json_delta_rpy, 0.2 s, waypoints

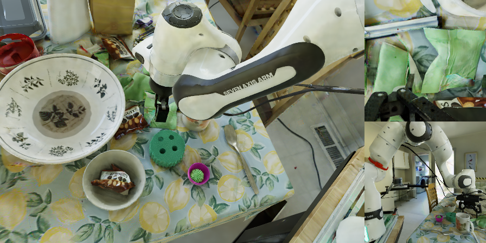R 633 125 47, 7 3 -100, -75 66 -3, 83. Camera 379 432 720, 22 -43 -88, -69 -70 17

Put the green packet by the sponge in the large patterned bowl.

{"arm": {"position": {"x": -2.9, "y": -1.5, "z": 6.3}, "rotation": {"roll": 0.2, "pitch": -0.1, "yaw": 0.4}}}
